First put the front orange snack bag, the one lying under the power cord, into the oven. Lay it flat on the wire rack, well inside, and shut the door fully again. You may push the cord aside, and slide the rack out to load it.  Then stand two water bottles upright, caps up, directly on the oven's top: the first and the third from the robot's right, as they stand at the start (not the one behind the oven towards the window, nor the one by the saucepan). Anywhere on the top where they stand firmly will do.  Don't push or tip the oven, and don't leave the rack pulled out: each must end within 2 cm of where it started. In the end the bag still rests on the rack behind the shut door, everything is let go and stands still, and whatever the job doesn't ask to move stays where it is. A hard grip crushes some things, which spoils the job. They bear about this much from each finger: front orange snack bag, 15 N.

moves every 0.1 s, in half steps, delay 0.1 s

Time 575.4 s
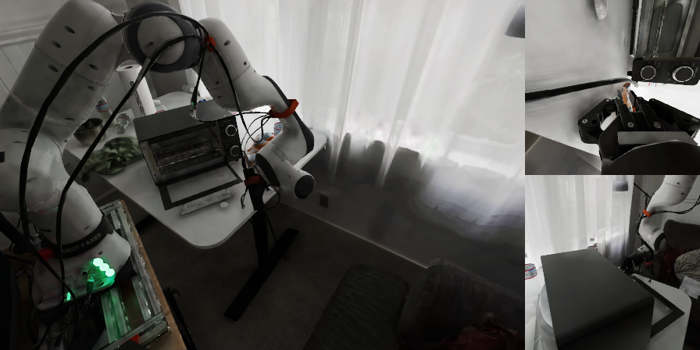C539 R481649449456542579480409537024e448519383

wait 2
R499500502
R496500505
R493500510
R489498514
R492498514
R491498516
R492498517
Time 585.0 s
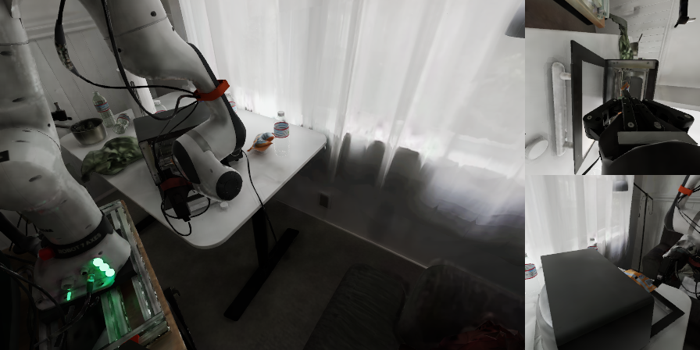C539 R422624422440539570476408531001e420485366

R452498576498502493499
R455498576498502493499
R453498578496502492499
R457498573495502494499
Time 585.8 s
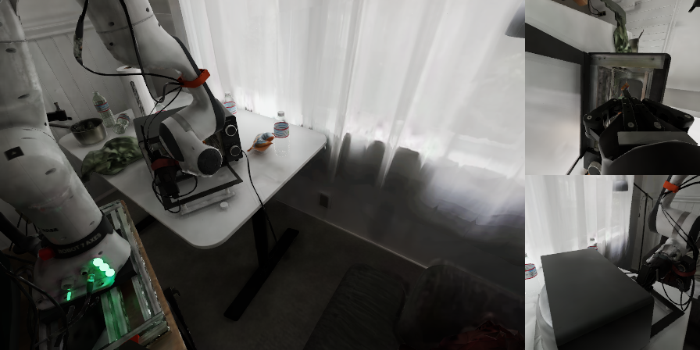C539 R408624444440540570474408530001e413485374

R489512534495502496499
R491516528494504498499
R493518525494502498499
R493518522
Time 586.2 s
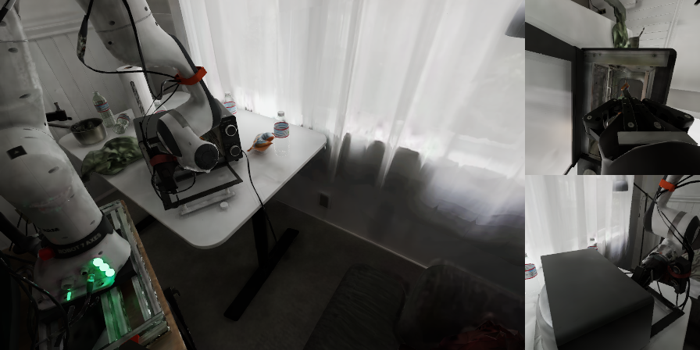C539 R406624449441540570473408530001e412485376

R493518522
R493518522
R493516522
R494516518
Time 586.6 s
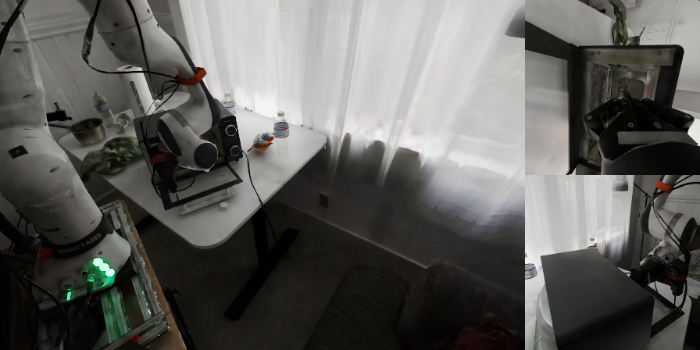C539 R404625451441540570474409531001e413486378

R497512513
R498512509
R501510506
R502508504
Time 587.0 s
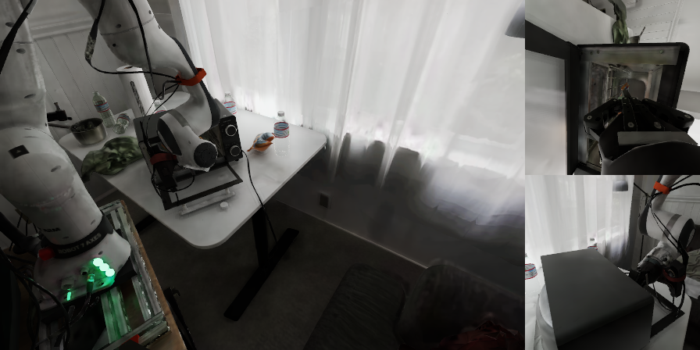C539 R403626453440540569474409531001e413487379

R502508504
R502508504
R501506506
R500504503
hold
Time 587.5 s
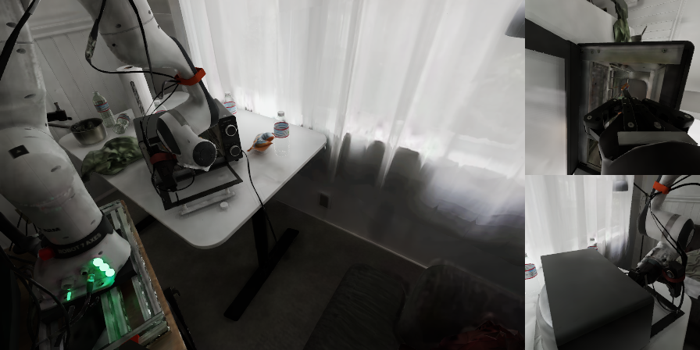C539 R403627454441542569473409532001e413487379

R504502498
R504502498
R504500498
R504500498
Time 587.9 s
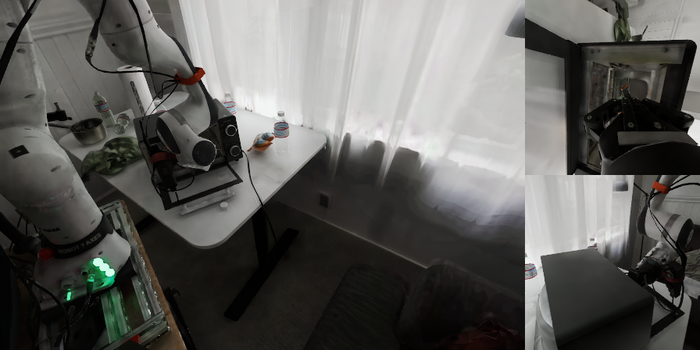C539 R403627454441542569473409532001e413487380

hold
hold
hold
hold
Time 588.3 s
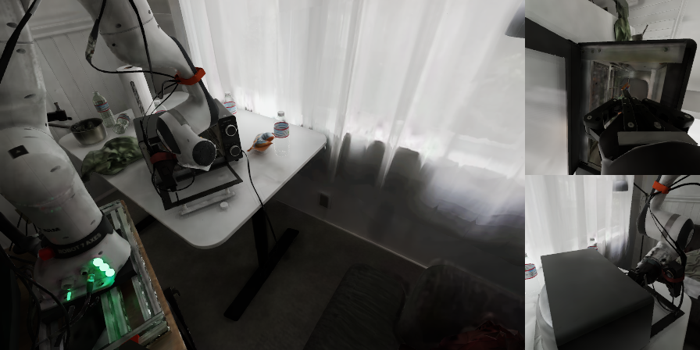C539 R404627454442543569473410533001e413487379

hold
hold
hold
R498498499502500501514
R498498499502500501513
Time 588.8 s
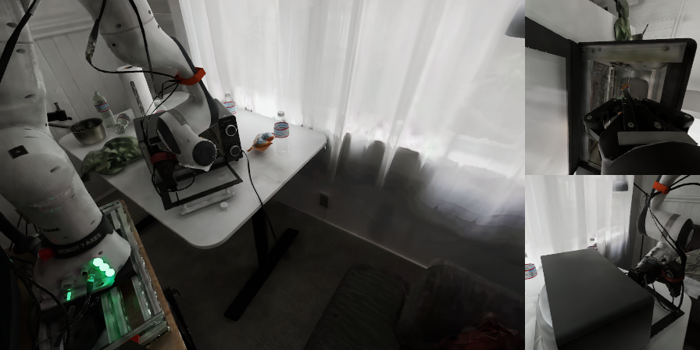C539 R404627454442543569473410533002e413487379

R498498499502500501511
R496498499
R496498499
R496498499
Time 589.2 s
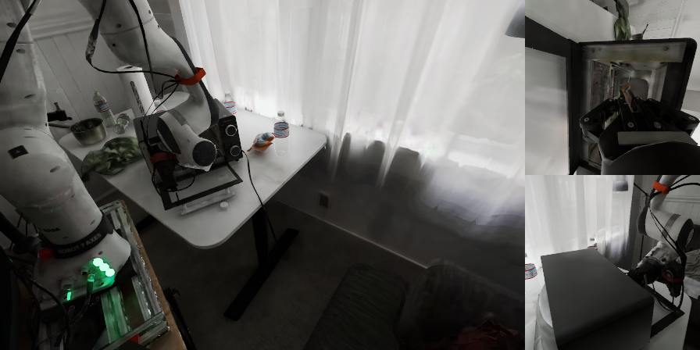C539 R404627454442543569473410533015e413487379

hold
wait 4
R504496495
R509494492
R516490482
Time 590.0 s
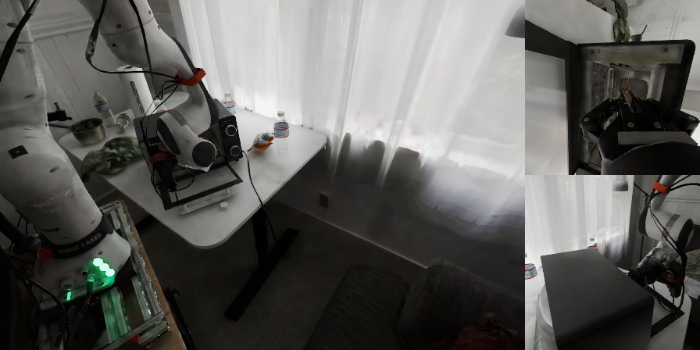C539 R403627454442542569474409533015e413487379

R522484474
R533474457
R542464444
R560462435
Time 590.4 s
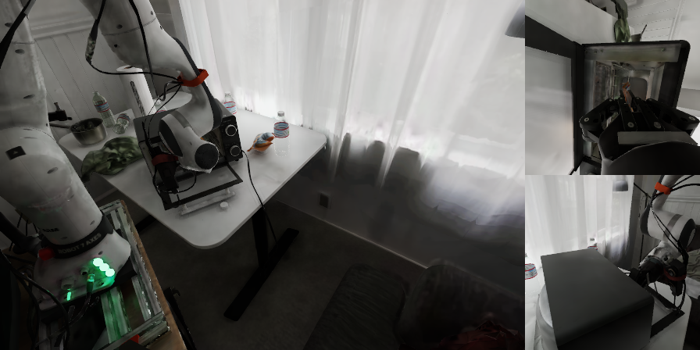C539 R407627451442542570474409532015e414487378

R569464432
R570470438
R573478440498500499485
R575484444498498499485
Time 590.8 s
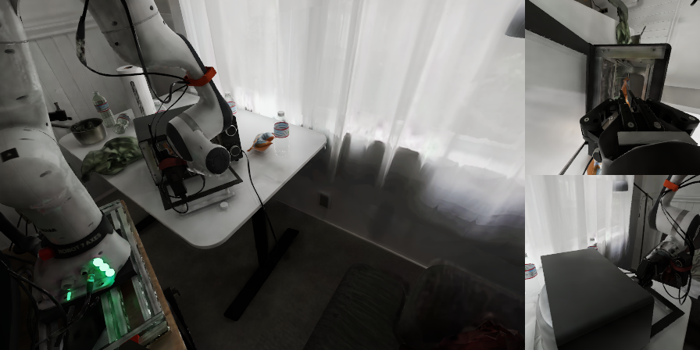C539 R416624441442541570473409532013e416485372

R581488446498498499489
R562490462
R565496461
R567502458
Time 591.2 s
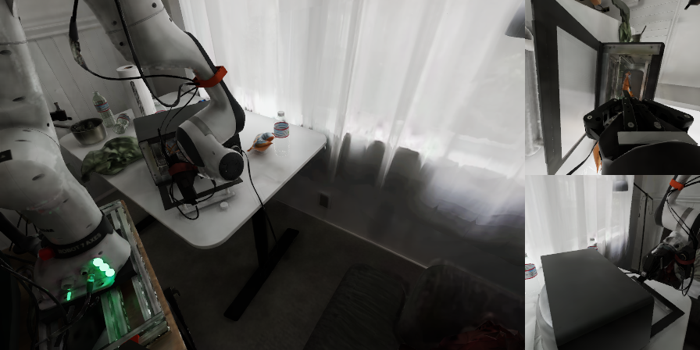C539 R426622434443542571473409531000e418485369

R579504452
R565506461
R569512462496498502500
R573516460493500502500
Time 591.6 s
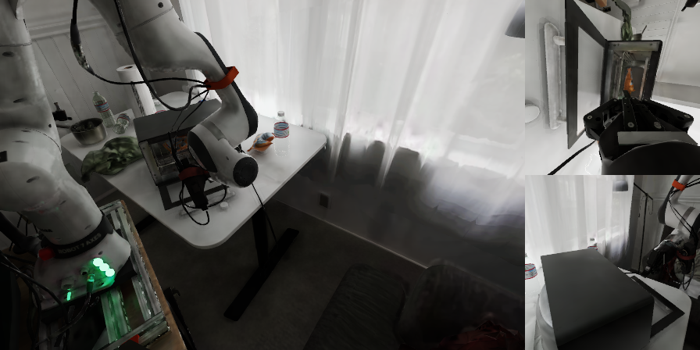C539 R436622427444542571472409531000e422487367

R583520458492500501500
R592528459488504499500
R596534463488508496500
R590538471486508495500
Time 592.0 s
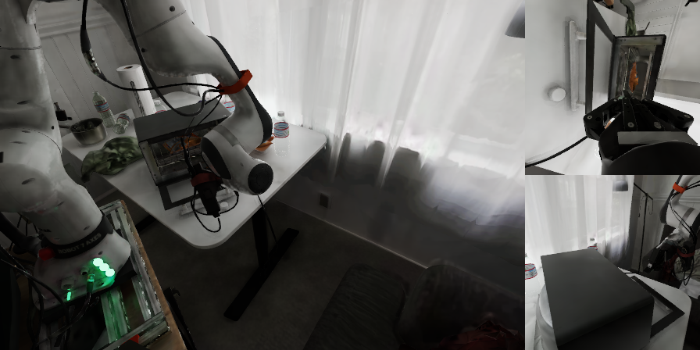C539 R447624422446544572472410534000e426489366

R589546475482512494500
R591554479479514491500
R588554484479514491500
R587562491480516490500
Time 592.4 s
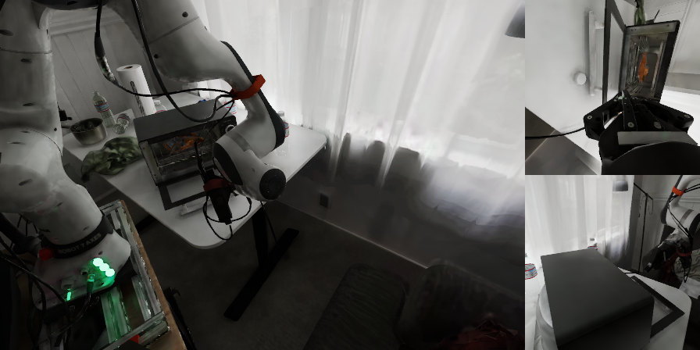C539 R458630418453550572472413542000e431492367

R582566495482516491500
R569560495483514492500
R553560500486510495500
R542558504491506496500
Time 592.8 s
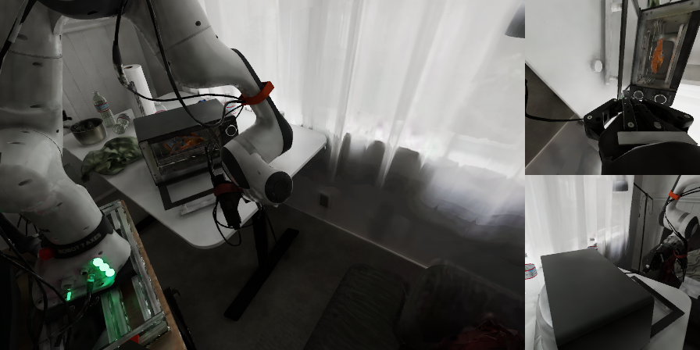C539 R467636417459556572472417549000e434495369

R534554508492504497500
R527544508494502495500
R524540508495500496500
R521536509496500495500
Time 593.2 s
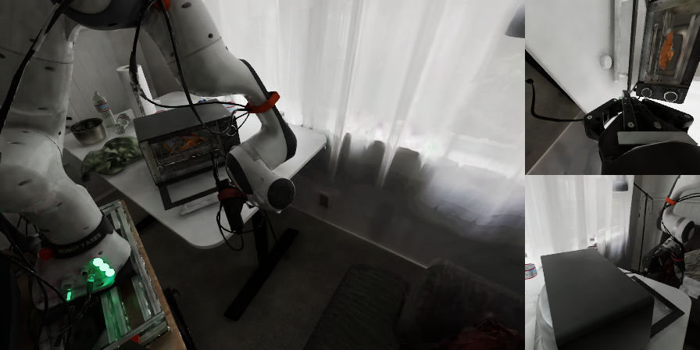C539 R470643417461558572474418552000e438500371

R521532509498500493500
R520532507498500493500
R521532506498498493500
R521530506498498493500
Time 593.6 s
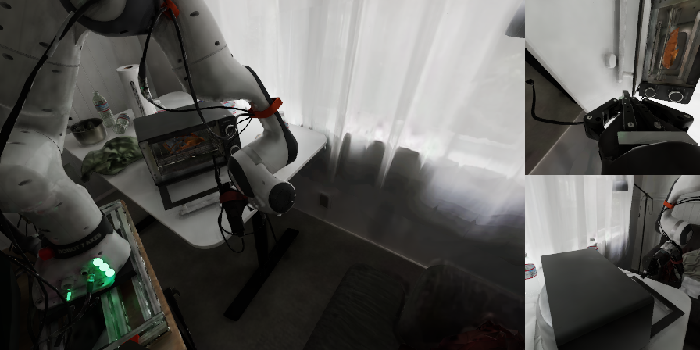C539 R470647417461558572475418552000e440502373

R521528506498498493500
R519522505498500493500
R519516505498500493500
R519512502498500493500
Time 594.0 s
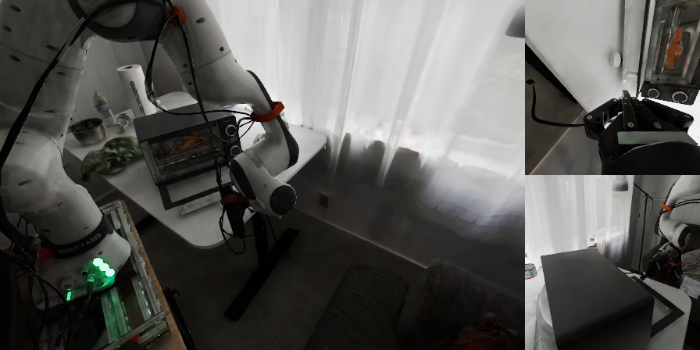C539 R470649418461558571475419552000e442504374

R519510502498500493500
R519508502498500493500
R519508502498500493500
R515508504498498493500
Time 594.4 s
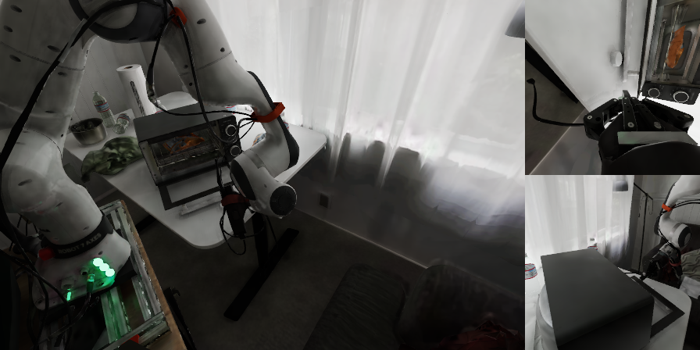C539 R471650418462559571474419552000e442504374

R509506502
R504504501
hold
hold
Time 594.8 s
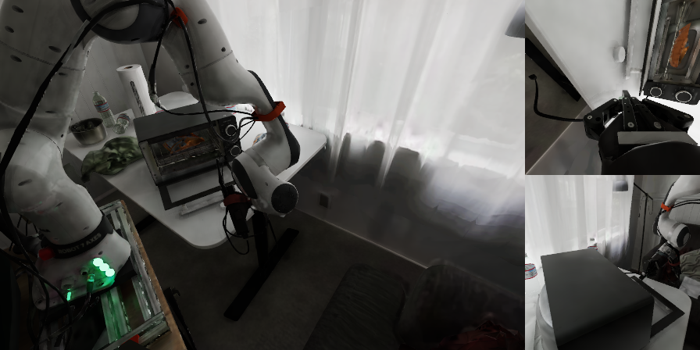C539 R473651418463560571472420553000e442505374

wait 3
R493500512
R487500523
R474500543
R465500559
R462462556486500495500
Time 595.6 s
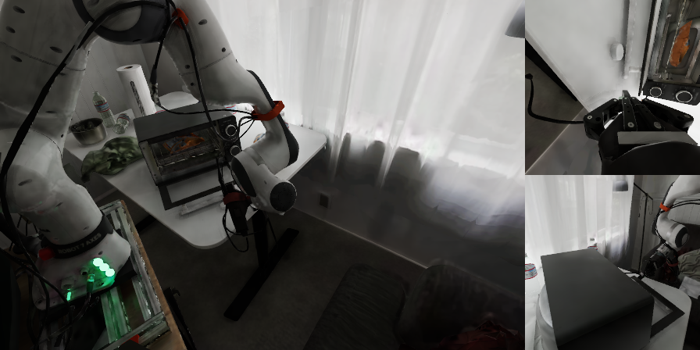C539 R472651422463559571472420552000e441504375

R463420545474500491500
R464374543465502486500
R462336544461502482500
R460358530473502487500
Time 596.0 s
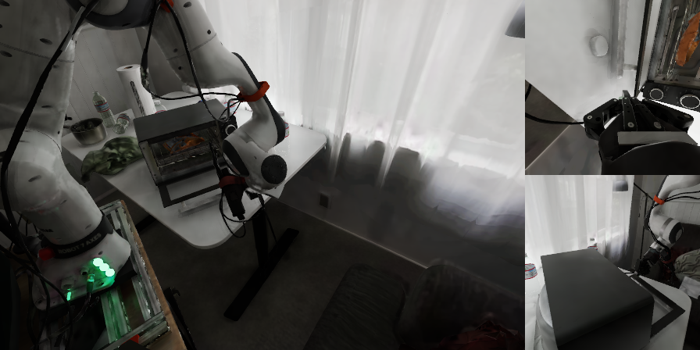C539 R470646429466570563467428561000e433498377

R447358540473502487500
R439370544468502486500
R431380561462502484500
R422380582461502482500
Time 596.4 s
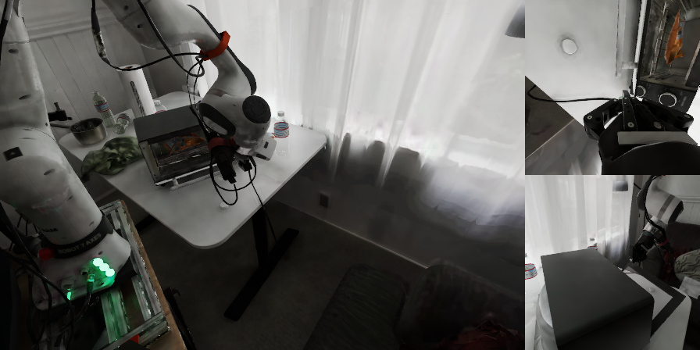C539 R467627437473582551461442572000e415485372

R422398586465504483500
R429422577469504484500
R445450549477504487500
R460470532480504490500
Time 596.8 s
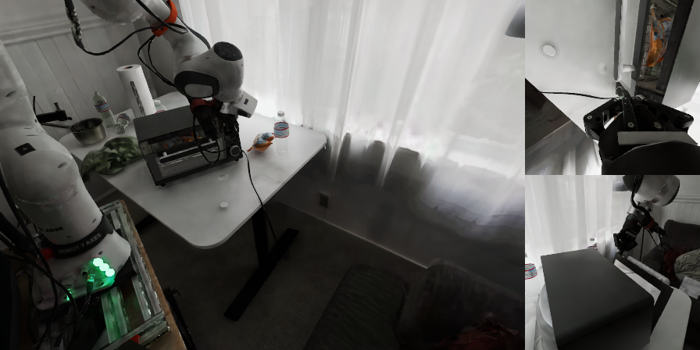C539 R457613452481591536455459580000e403480367

R471482525480506493500
R471482528482504494500
R475484526488504496500
R474486528490502497500
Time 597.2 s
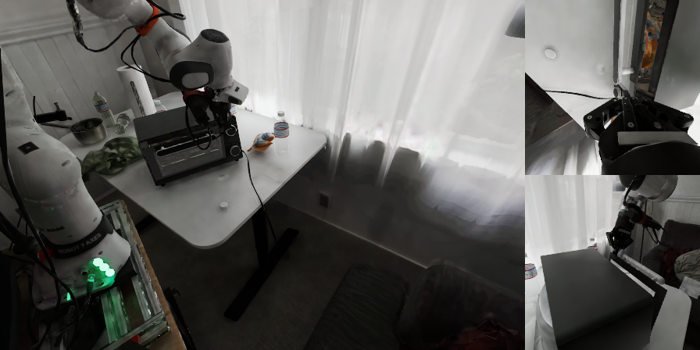C539 R454611456485595528455468583000e401479367

R479488524492502497500
R481492521490502497500
R484494518490502497500
R487496517490502497500
